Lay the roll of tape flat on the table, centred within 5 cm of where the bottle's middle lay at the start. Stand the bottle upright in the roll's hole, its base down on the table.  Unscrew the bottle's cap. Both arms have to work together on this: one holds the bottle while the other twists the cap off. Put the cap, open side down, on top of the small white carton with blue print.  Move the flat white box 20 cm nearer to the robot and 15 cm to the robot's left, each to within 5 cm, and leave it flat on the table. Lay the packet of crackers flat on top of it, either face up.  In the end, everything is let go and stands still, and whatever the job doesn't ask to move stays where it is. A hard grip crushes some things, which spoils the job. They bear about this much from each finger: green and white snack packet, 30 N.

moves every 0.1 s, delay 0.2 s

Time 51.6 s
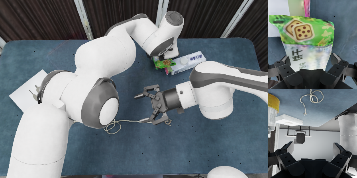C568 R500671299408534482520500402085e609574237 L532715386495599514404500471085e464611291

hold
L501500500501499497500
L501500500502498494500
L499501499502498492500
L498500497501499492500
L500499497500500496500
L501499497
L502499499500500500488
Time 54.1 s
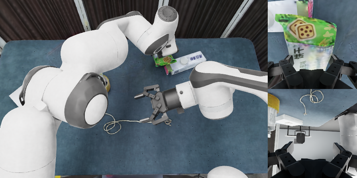C568 R500671299408534482520500402085e609574237 L532704385505598517405510469073e458600289

L485480486
L496492496
L505502501
L504500501
L500496502
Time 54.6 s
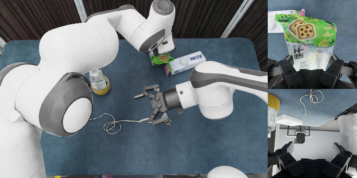C568 R500671299408534482520500402085e609574237 L526694380505599516405510469073e453589284

L500496501
hold
hold
hold
L493498502500497500500e498498499
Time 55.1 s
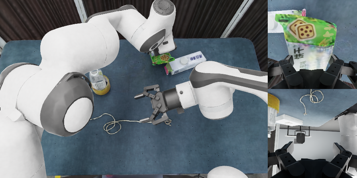C568 R500671299408534482520500402085e609574237 L527693380505598517405510469073e453589284

L471493507499491502500e492492496
L439486512499482505500e484483492
L409477513498473507500e477475486
L388471508498466509500e474469479
L374466498498460509500e473467473
L364461486500455510500e472466467
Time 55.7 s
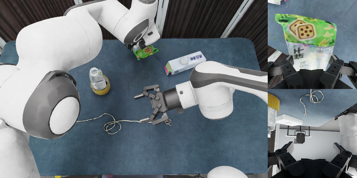C568 R500671299408534482520500402085e609574237 L497687385492599514420502440073e446582279

L359457470500451509500e472465461
L363456454500449509500e476468457
L375457441501450507500e481472454
L391461432501452507500e485476454
L409466428501455505500e490480455
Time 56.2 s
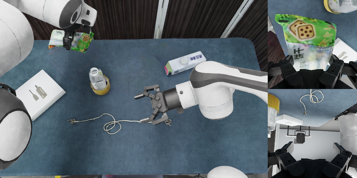C568 R500671299408534482520500402085e609574237 L424664370470595494499493400073e433565261

L427472431501461505500e494485460
L448478440501468503500e498489466
L467485453500476502500e500493474
L484492474500486501500e500496486
L497499493500496501500e500499496
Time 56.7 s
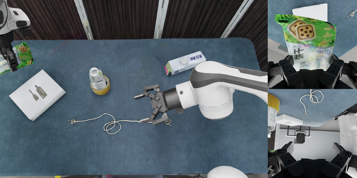C568 R500671299408534482520500402085e609574237 L383648335473593473567498426073e428557241

L503501501
hold
L498500500
hold
hold
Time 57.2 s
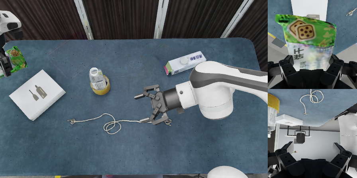C568 R500671299408534482520500402085e609574237 L381647330474592471572498431073e428556238

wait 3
L499509500
L499517500
L499529501
L499534501
L499536501
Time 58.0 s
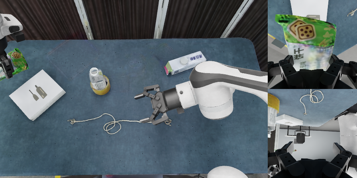C568 R500671299408534482520500402085e609574237 L381652330474592471572498431073e428556239

L498535500
L498534501
L498534501
L499535501
L499535500
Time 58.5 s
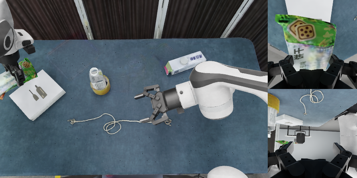C568 R500671299408534482520500402085e609574237 L380670330474592471572498431073e426558245

L499535500
L498534501
L498534501
L498535501
L498535500
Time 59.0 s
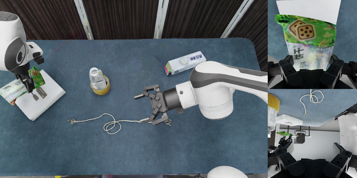C568 R500671299408534482520500402085e609574237 L380688330474592471572498431073e422562253

L498535501
L499530501
L499527501
L499518501
L498514501
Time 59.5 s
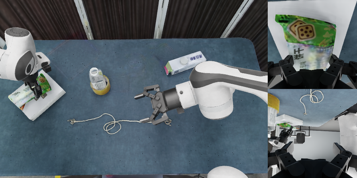C568 R500671299408534482520500402085e609574237 L380705330474592471572498431073e419567262

L499507501
L500504501
L500502501500499500512
L500502501500499500512
L500502501500500500509
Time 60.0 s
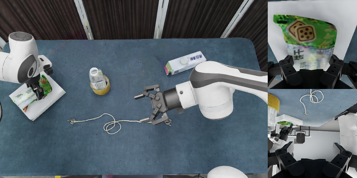C568 R500671299408534482520500402085e609574237 L379709330474592471572498431074e418570265

hold
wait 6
L501497501
L501495501
L502493502
L503492502
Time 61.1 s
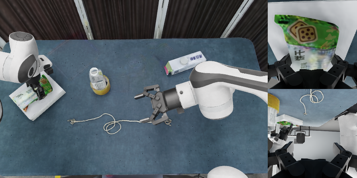C568 R500671299408534482520500402085e609574237 L379709330474592471572499431085e418570265

L505487504
L506483505
L507472506
L508465506
L505454504
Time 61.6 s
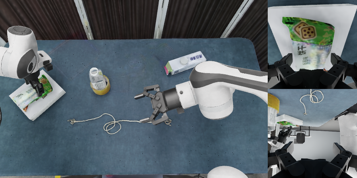C568 R500671299408534482520500402085e609574237 L381703332474592472572499431085e420567262

L502449501
L500447499
L501448499
L502471499
L502493499
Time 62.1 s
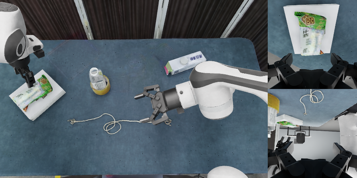C568 R500671299408534482520500402085e609574237 L382678334474592472572499431085e424561252

L501508500
L500505502
hold
hold
hold
